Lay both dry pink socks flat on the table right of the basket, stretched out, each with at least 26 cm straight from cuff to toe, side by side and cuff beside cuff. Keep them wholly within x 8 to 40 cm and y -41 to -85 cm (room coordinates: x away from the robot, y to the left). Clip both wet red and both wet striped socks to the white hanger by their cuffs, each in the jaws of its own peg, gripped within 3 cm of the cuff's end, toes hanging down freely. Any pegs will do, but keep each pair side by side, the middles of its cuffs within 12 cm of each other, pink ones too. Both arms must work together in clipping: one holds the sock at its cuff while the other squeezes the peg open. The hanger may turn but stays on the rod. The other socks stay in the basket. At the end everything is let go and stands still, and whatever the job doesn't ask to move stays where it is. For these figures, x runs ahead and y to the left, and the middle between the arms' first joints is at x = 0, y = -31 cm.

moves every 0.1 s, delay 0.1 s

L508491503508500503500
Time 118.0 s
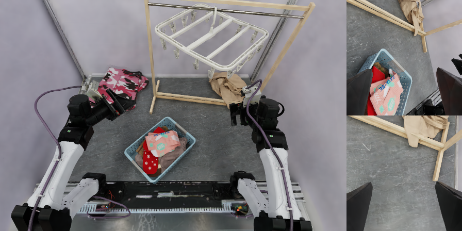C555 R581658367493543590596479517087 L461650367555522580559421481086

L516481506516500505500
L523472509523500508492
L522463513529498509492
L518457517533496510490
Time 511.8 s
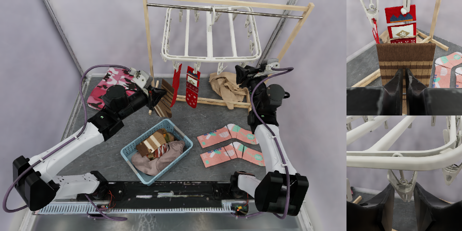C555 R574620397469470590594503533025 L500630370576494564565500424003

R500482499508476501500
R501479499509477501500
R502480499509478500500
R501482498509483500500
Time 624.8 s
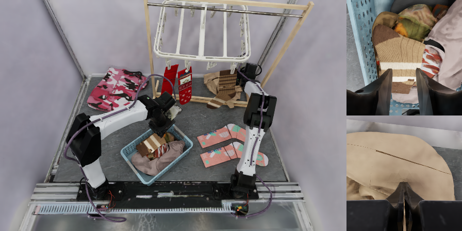C555 R599700461485547587599501517000 L492695357522596520570499428031

R504504500
R504504500
R503504500
R503504500
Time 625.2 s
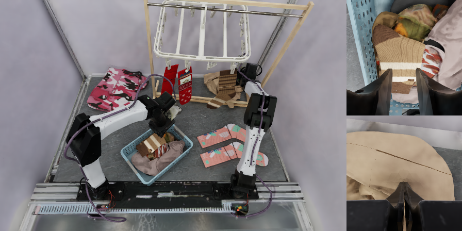C555 R600700461484547587598501518000 L492695357522596520570499428031

R503504500
R503504500
R503503500
R503504500
R503503500
R503503500
R502503500
R503503500
R502493500
R502483500
R502473500499500500500
R502461501
R496454503501498500500
R488446507504496500500
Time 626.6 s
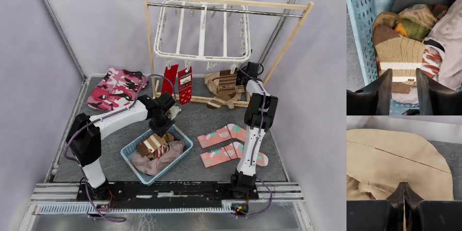C555 R602699458485554583599503516000 L492695357522596520570499428031

R472448513507492500500
R459452517510489500500
R448458520512486500500
R438461521513484501500
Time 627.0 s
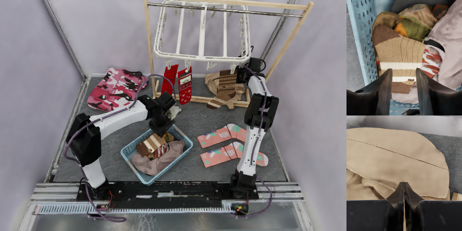C555 R601697457484559579598504517000 L492695357522596520570499428031

R443458522514485501500
R444453523516485502500
R448452522516485502500
R447454522516485503500
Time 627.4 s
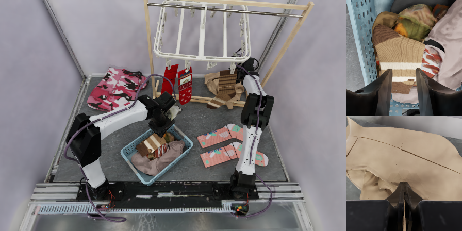C555 R592698459479560577597504524000 L492695357522596520570499428031

R451455520516487503500
R449456519516486504500
R449456518515486504500
R449456519515486504500
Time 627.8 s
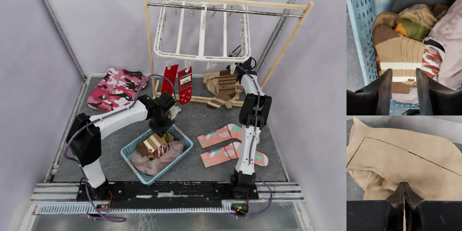C555 R589698460477560576596503527000 L492695357522596520570499428031

R449456519515486504500
R450457517515487504500
R451457516515487504500
R451457516514487505500
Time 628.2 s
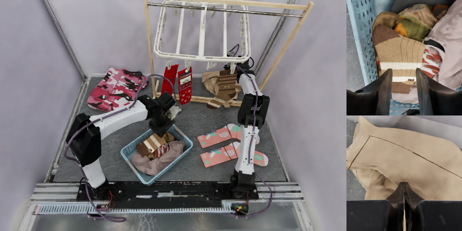C555 R585698461475560576595503530000 L492695357522596520570499428031

R453457516514487505500
R455458515514488505500
R458458514514489505500
R460457514514489505500
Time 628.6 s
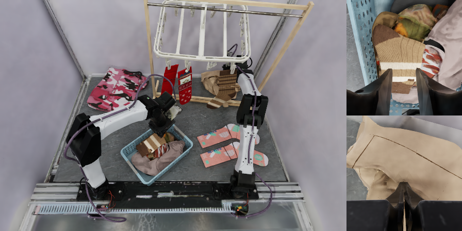C555 R584698461473560576595503532000 L492695357522596520570499428031

R461458513514489505500
R461457514514489505500
R463459513514490504500
R472462512513492504500
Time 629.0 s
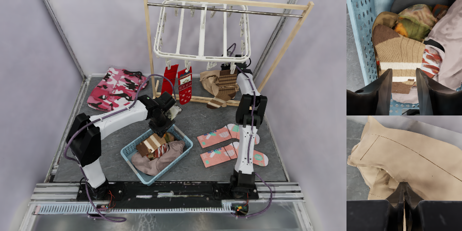C555 R577695463467557576593504537000 L492695357522596520570499428031

R488473510510496502500
R503480508508501501500
R515485507506504500500
R516490504503505499500
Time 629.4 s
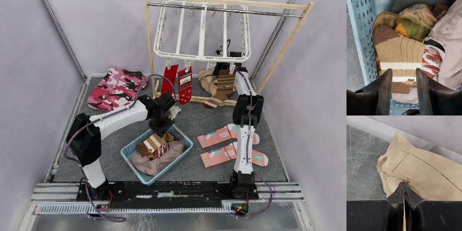C555 R569690465460549577590503545000 L492695357522596520570499428031

R514494501501504499500
R512497499499504499500
R509497498499503499500
R504497498
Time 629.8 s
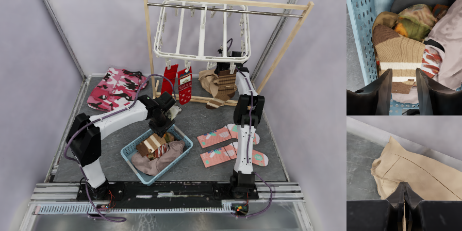C555 R573689466462548579591502542000 L492695357522596520570499428031

R500497497
R499497497
R498497497
R499499497
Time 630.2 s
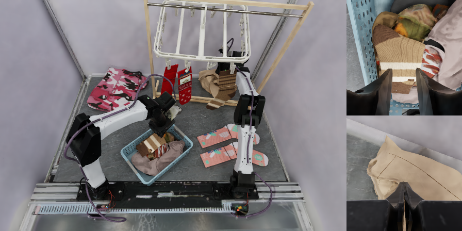C555 R573688466464548580591501541000 L492695357522596520570499428031

R499502497
R500504498
R499505499
R499504499
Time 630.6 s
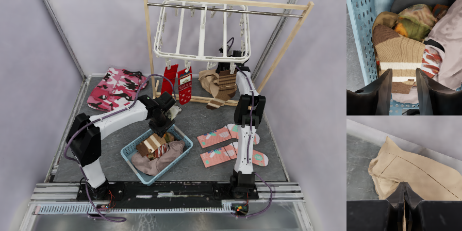C555 R573687466464549580591501541000 L492695357522596520570499428031

R499503499
R500503500
R500503500
R500505500
R500508500
